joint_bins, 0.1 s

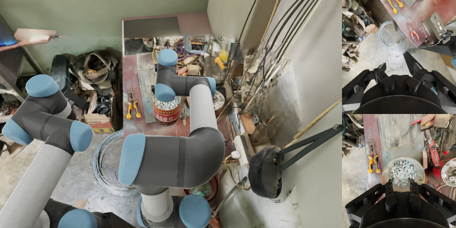R joints -191 -83 109 -121 -86 -11, 543 -159 189, 10 4 -99, 1 -100 -4, 41. L joints -203 -116 117 -88 -91 18, 322 211 303, -4 0 -100, -66 -75 3, 85. Camera -108 -106 1098, 51 -6 -86, -12 -99 0

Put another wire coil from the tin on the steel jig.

128 130 128 126 128 128 123 128 128 128 128 128 128 255
